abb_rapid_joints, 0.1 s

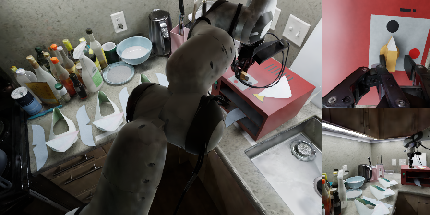R joints -28 47 -6 -55 6 103 -70, 662 -391 218, 0 1 -100, -61 79 1, 33. Camera -11 -174 862, 60 13 -79, 8 -99 -10
MoveAbsJ [-27.8,47.3,-5.8,-55.3,5.9,102.8,-69.6], vmax, fine, tool0;
g_MoveTo 33.3;

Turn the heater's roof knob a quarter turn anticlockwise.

MoveAbsJ [-28.1,47.4,-6.3,-54.9,5.7,102.6,-69.2], vmax, fine, tool0;
g_MoveTo 44.9;
